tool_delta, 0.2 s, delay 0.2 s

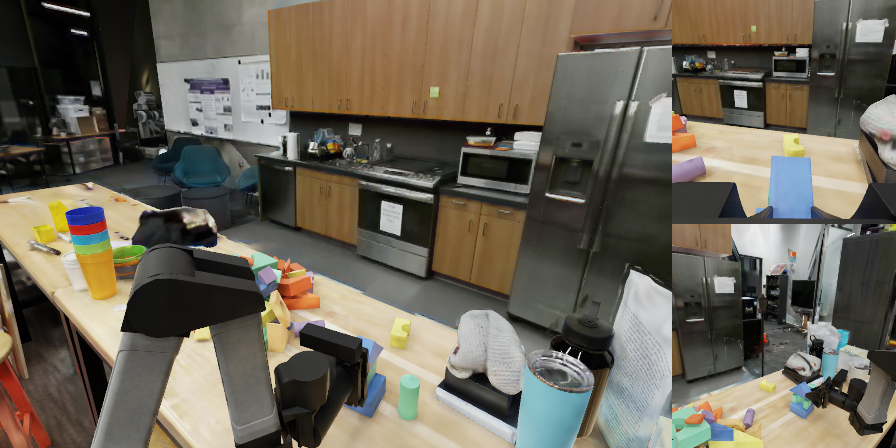R 47 462 547, 45 -3 89, 89 -1 -45, 28. Camera 556, 0 33 95, 100 -1 0

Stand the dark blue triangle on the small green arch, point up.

R490494495501497502493
